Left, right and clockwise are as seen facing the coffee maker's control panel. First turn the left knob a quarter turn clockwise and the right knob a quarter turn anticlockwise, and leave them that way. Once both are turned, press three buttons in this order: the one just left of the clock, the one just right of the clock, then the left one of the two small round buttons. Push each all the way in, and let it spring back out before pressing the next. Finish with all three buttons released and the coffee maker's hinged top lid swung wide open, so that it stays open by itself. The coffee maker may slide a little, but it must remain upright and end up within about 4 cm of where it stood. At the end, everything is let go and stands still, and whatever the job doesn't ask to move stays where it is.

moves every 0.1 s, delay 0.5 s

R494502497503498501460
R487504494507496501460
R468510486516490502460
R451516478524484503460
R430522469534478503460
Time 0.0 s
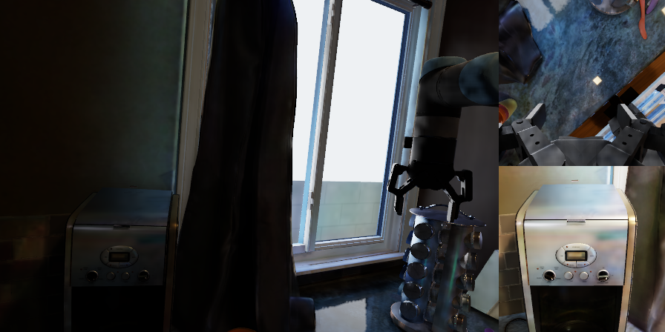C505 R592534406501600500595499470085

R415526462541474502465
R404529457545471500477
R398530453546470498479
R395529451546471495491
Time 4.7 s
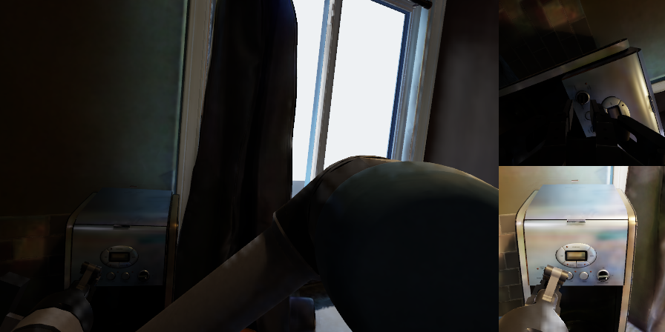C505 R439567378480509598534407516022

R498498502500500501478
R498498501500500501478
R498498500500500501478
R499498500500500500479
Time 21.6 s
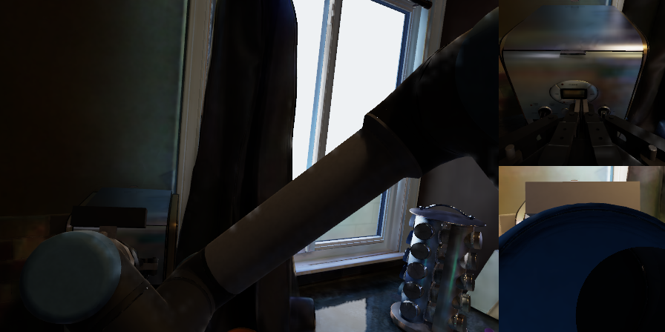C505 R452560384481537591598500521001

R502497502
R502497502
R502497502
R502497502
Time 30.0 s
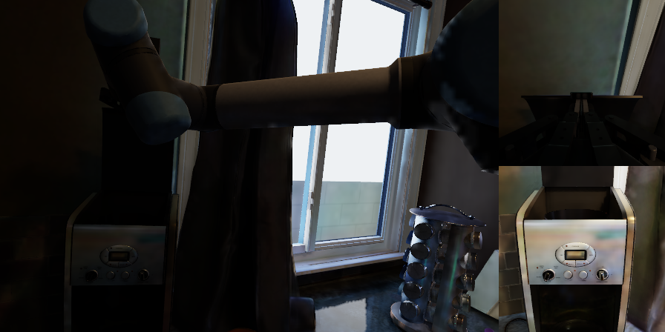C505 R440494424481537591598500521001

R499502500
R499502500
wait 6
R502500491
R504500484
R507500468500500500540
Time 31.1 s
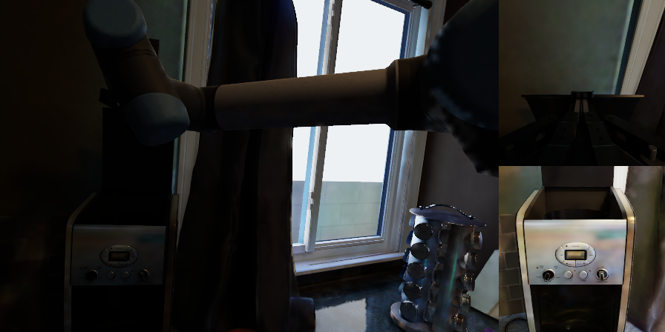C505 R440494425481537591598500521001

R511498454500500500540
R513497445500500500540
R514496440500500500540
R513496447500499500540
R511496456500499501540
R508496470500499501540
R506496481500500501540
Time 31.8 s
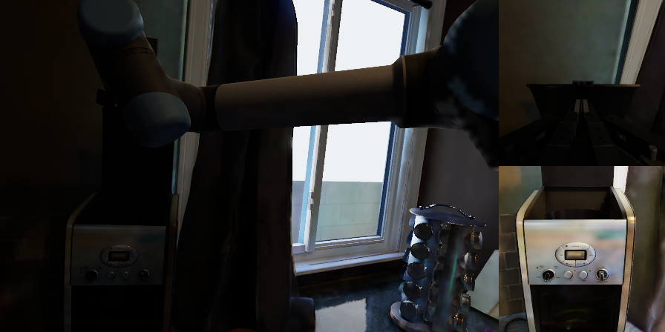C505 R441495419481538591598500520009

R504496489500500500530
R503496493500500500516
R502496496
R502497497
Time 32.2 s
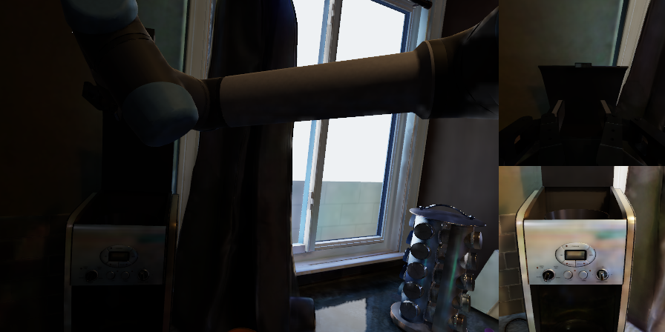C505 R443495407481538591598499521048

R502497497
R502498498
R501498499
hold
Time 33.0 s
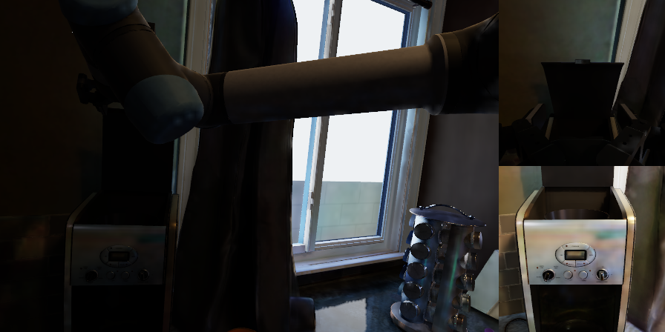C505 R444494403481538591598500521085

hold
hold
hold
hold
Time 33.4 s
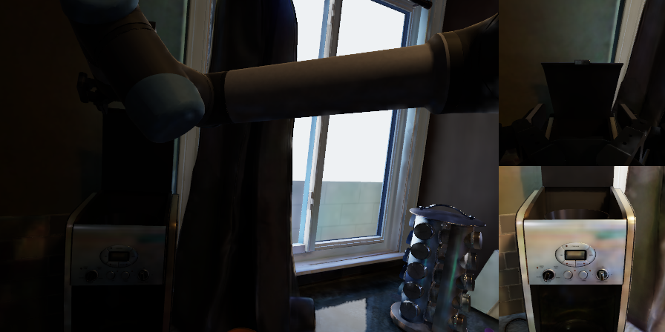C505 R444494402481538591598500521085

hold
hold
hold
hold
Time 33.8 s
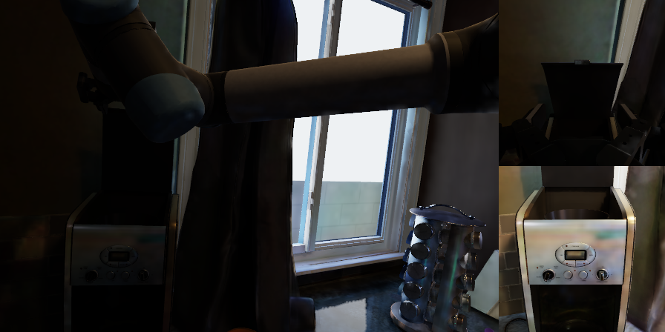C505 R444494402481538591598500521085

hold
hold
hold
hold
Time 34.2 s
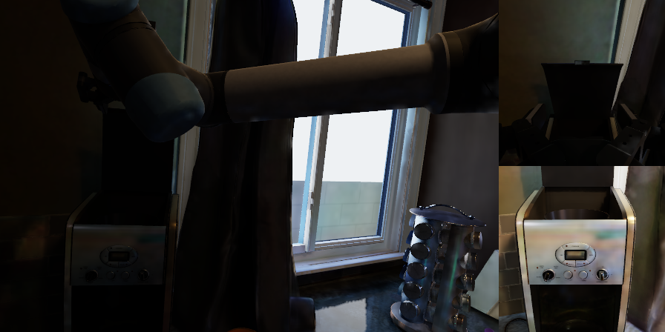C505 R444494403481538591598500521085

done
